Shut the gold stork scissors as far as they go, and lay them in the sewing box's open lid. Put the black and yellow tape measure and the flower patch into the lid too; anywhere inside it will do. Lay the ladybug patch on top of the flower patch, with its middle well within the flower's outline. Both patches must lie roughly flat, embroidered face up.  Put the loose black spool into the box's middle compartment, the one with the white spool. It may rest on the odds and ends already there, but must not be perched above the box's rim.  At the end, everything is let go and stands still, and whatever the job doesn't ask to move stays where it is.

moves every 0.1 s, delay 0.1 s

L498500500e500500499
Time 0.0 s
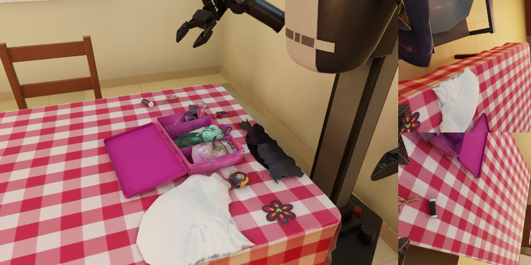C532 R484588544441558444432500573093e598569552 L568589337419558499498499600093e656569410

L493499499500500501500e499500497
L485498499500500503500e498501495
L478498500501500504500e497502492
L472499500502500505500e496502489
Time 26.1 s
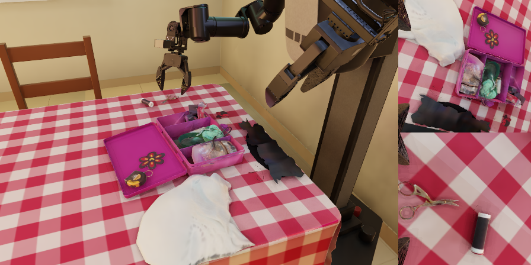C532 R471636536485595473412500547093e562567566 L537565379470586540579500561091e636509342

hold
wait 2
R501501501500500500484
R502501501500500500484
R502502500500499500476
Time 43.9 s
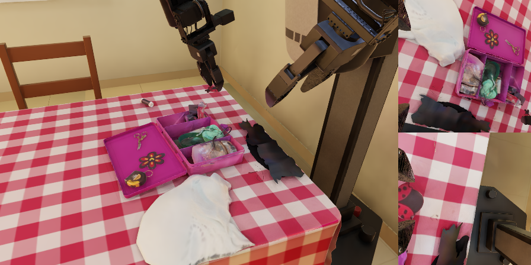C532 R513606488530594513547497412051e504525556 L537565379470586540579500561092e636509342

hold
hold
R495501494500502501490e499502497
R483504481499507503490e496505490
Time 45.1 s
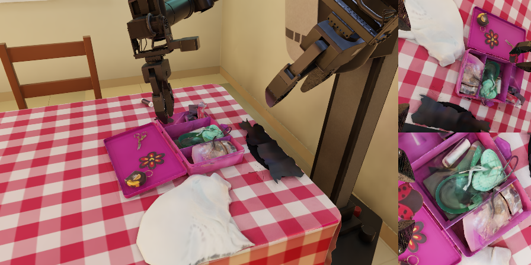C532 R470613435517596479462486408051e503544523 L537565379470586540579500561092e636509342

R478523461496535488490e517526459
R488528472498532486490e518523465
R498529483499527486490e517519471
R503525489500520489490e514514480
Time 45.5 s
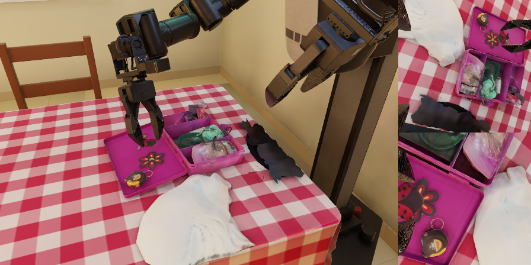C532 R465622425521593469428493431051e507551511 L537565379470586540579500561092e636509342

R504517495500511493490e509508488
R502506498500504497490e503503495
hold
hold
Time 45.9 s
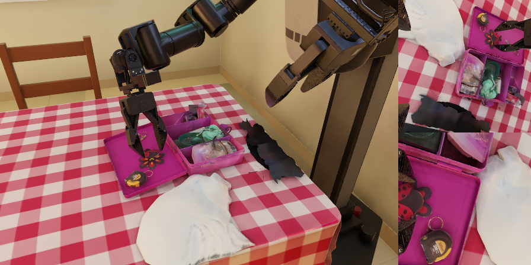C532 R466627423524591467421498438051e510554506 L537565379470586540579500561092e636509342

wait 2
R500503498
R500507497
R501509498
R501510499
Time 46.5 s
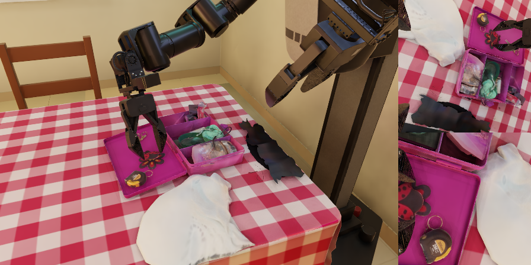C532 R466629423523591466421498439051e510554505 L537565379470586540579500561092e636509342

R501506500500500500514
R501502500500500500511
R500501500500500500509
hold
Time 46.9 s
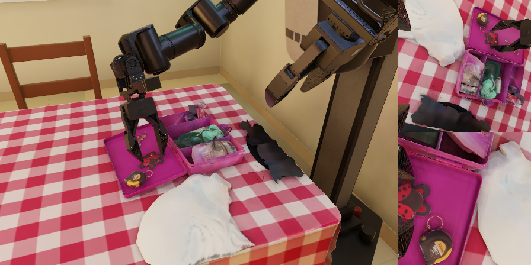C532 R466630423523591466421498439061e510554504 L537565379470586540579500561092e636509342

hold
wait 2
R500487500
R500475500
R497465511502498502489e488491521
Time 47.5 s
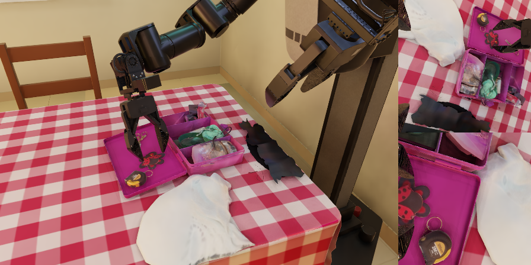C532 R467624423524591467421499438061e509553508 L537565379470586540579500561092e636509342

R493461523503497504489e485487529
R491459528504496505480
R494460527504496504485
R496476515503498503490
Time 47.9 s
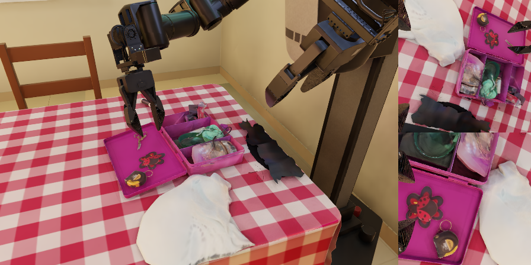C532 R465610433521594473424498435043e506550515 L537565379470586540579500561092e636509342

R497492504
hold
hold
hold
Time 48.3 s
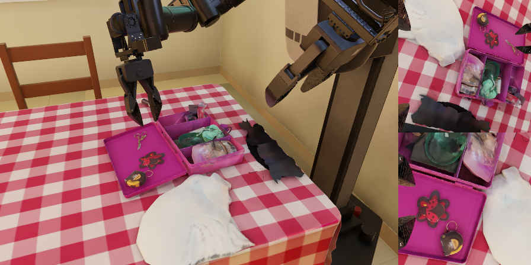C532 R464608434520594474424498435040e504548519 L537565379470586540579500561092e636509342

R497503507e500500504
R488512523502499502500e499499515
R477523547503498504500e499497529
R470531571505498505500e500495541
R468534589507498505500e502492549
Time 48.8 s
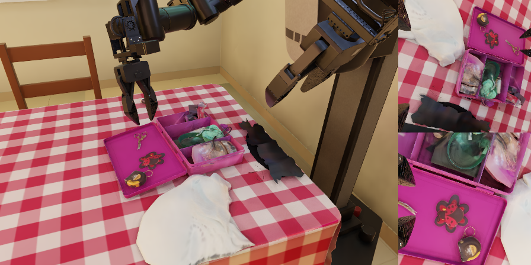C532 R455617455514597479428496431040e505546531 L537565379470586540579500561092e636509342

R472532600507498504500e505489552
R478528606506498503500e508486554
R486522606506498502500e511483552
R493515599505498502500e512481547
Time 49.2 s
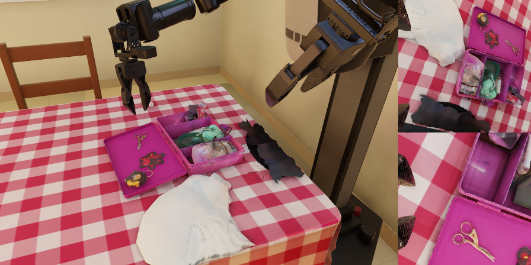C532 R448626492511598487431498428040e508542548 L537565379470586540579500561092e636509342

R499508585504498501500e513482539
R503503567503499500500e511486529
R503501539e507491517
R502501516e503496507
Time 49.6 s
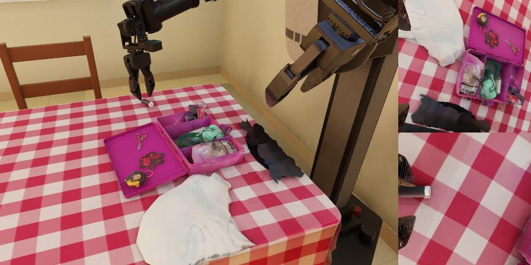C532 R448628519510599491433500426040e512536561 L537565379470586540579500561092e636509342

R501501503
hold
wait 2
R501505501
R501510501
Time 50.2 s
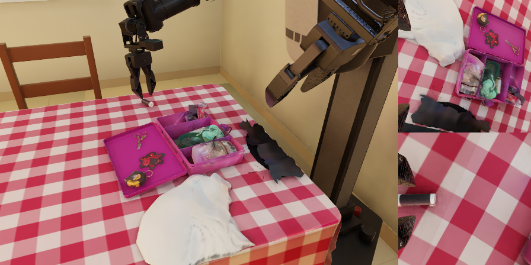C532 R448628519510599490432499426040e512536562 L537565379470586540579500561092e636509342

R502513501
R502513500
R501512501
R501512501
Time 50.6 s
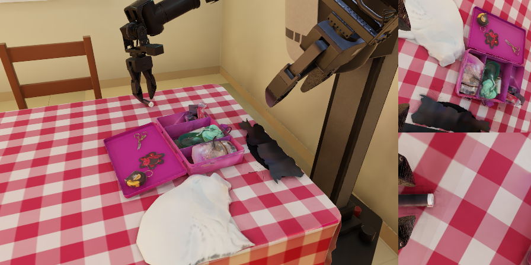C532 R449633519510599490433499426040e512537560 L537565379470586540579500561092e636509342

R500508501500500500490
R501504500500500500490
R500501500501500500469
R500501501501500500474
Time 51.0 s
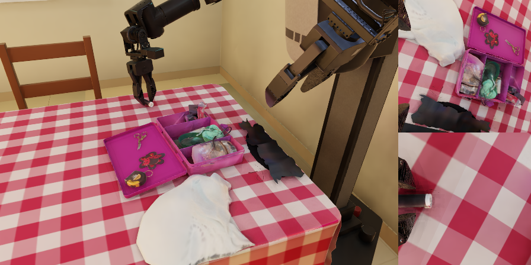C532 R449635520510599490432500426024e512538559 L537565379470586540579500561092e636509342

R500500500500500500483
R500500500500500500489
R500500500500500500489
R500500500500500500489
R500490500
R500480500
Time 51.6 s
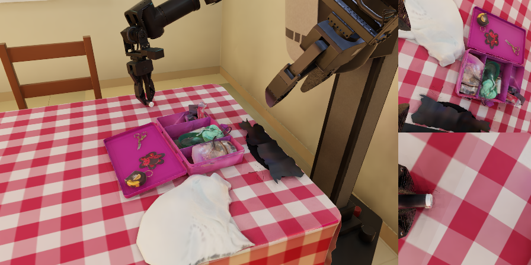C532 R450634519511599491433500426018e512537560 L537565379470586540579500561092e636509342

R499464499500492500490
R498453498499484501490
R501453486499482501490
R507458478500482501490
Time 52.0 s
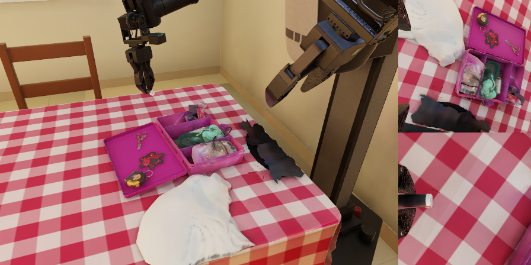C532 R451619519513599494447501415018e511533562 L537565379470586540579500561092e636509342

R506476481499489501490
R500491493499497501490
hold
hold
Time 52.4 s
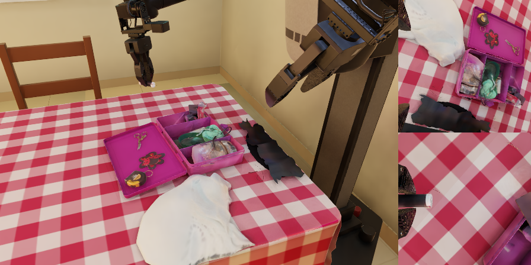C532 R452613513512599494456500410018e509532560 L537565379470586540579500561092e636509342

R505502485499496499490e497502494
R520509443498485498490e487508474
R541513396497471497490e477513450
R560510373498460499490e474511431
R566502382500458502490e477503427
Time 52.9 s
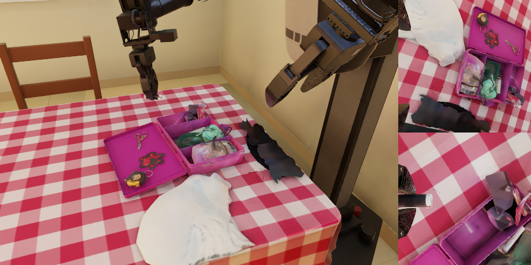C532 R466617478517599497490498401018e503534546 L537565379470586540579500561092e636509342

R561497410501463503490e484497435
R540497448502476503490e491495457
R514499482501490502490e497497482
hold
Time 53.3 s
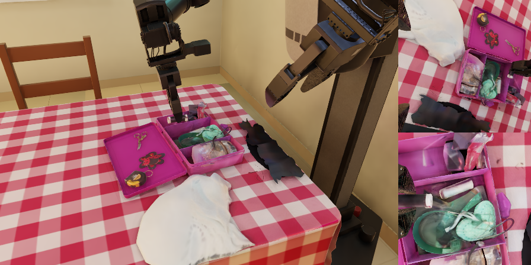C532 R484616452514599503527499404018e498534526 L537565379470586540579500561092e636509342

hold
hold
hold
R499505500
R500510500
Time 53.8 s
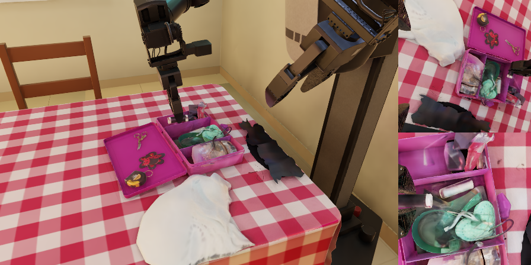C532 R483617453513599503527499404018e498534526 L537565379470586540579500561092e636509342

R502512501
R503513500
R502513500
R502513500
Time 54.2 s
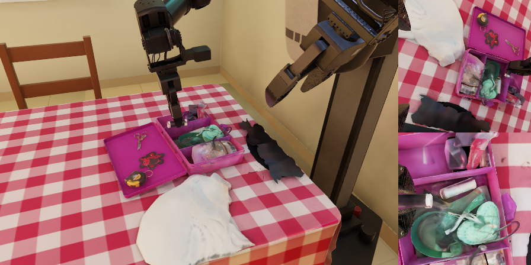C532 R483622453513599503527499404018e498536525 L537565379470586540579500561092e636509342

R502512500
R502512500
R502512500
R502512500
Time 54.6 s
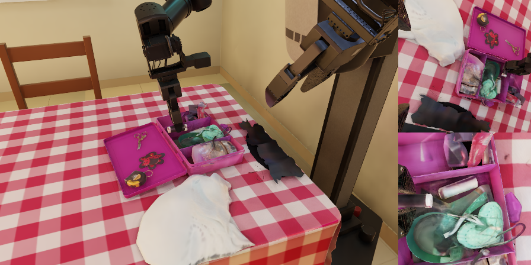C532 R483626453513599503527499404018e499537524 L537565379470586540579500561092e636509342

R502512500
R502512500
R502507500501500500514
R503503500501500500507
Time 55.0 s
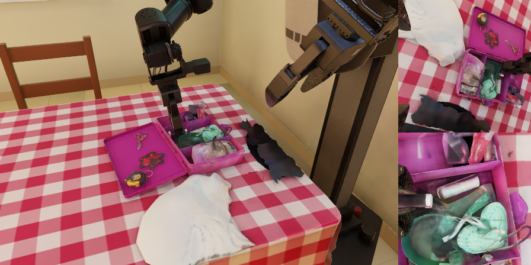C532 R483630453513599503527500404020e499538522 L537565379470586540579500561092e636509342

R502501499
hold
hold
hold
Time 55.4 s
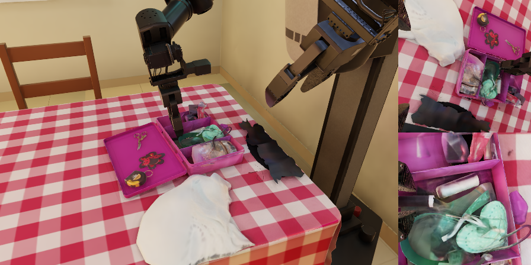C532 R483630453513599504526500404025e499538523 L537565379470586540579500561092e636509342

R501486500
R501470500
R496455504499500500520
R493449509498500500520
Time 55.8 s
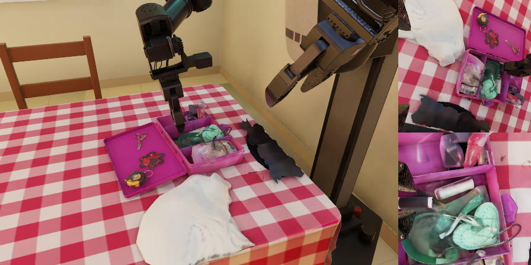C532 R484620454514599505527501404030e498535526 L537565379470586540579500561092e636509342

R487450518499500501538
R485453525499500501529e494469527
R485461528499500501540e496470527
R484468529500500501530
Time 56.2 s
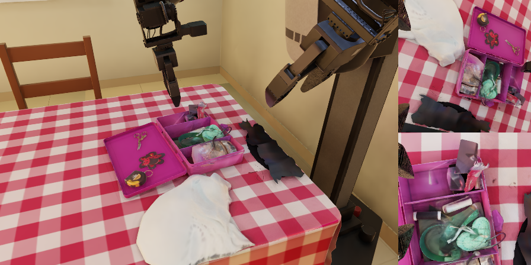C532 R479601464513599504527500404071e497526535 L537565379470586540579500561092e636509342

R492484517500500500520
R497495504499500500508
hold
hold
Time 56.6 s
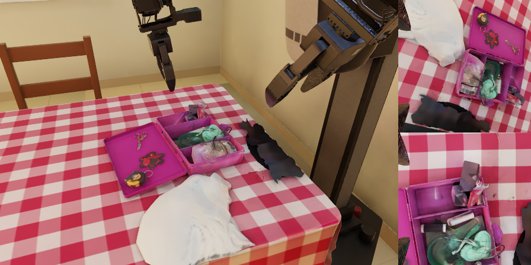C532 R477598468513599504527500404092e497522539 L537565379470586540579500561092e636509342

hold
hold
hold
hold
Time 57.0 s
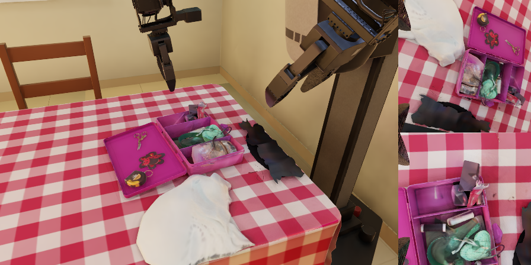C532 R477598468514599504527500404092e497522539 L537565379470586540579500561092e636509342

hold
hold
hold
hold
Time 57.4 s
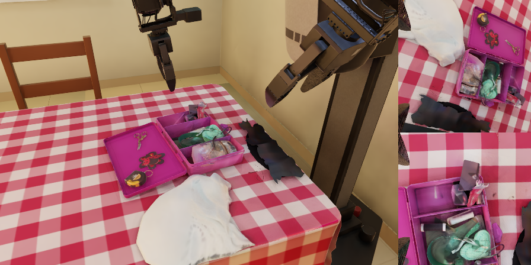C532 R477597468514599503527500404092e497522539 L537565379470586540579500561092e636509342

hold
hold
hold
hold
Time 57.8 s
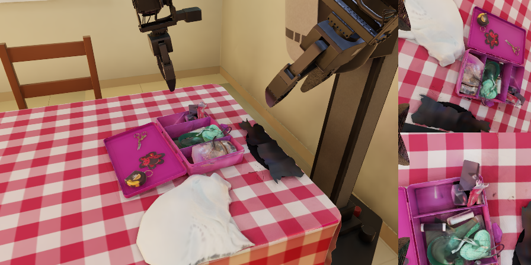C532 R477597468514599503527500404092e497522539 L537565379470586540579500561092e636509342

done
